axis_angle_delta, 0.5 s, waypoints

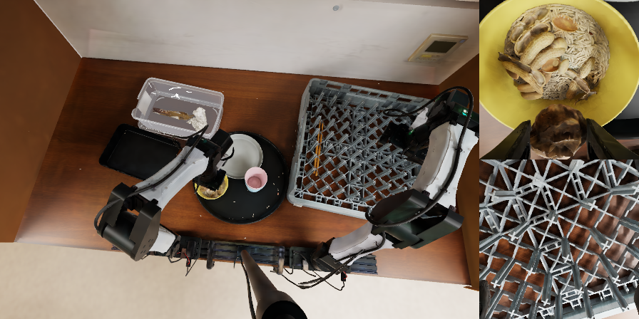R 345 -435 210, 13 -7 -99, -48 -88 0, 93. L 209 141 90, -13 4 -99, -30 -95 0, 37. Camera 26 31 905, 33 2 -94, 9 -100 1

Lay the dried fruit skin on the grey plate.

right position: 0.0 0.0 0.0; rotation: -0.43 -0.89 0.15 0.1; gripper: 9.2
left position: 0.4 -0.1 0.9; rotation: -0.48 -0.88 0.00 1.6; gripper: 3.3
